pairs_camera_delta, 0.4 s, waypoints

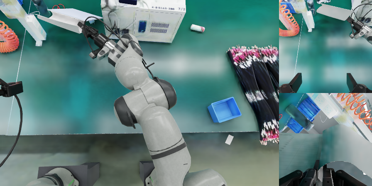R -319 -372 965, -78 -61 -12, -21 44 -87, 11. L -410 -27 544, -8 -24 97, 100 0 9, 88. Camera 1047, 8 -28 -96

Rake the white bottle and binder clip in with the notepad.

R: position x=-10 y=+41 z=+9 rotation rx=+0.1 ry=-0.2 rz=-0.8 grip=-11
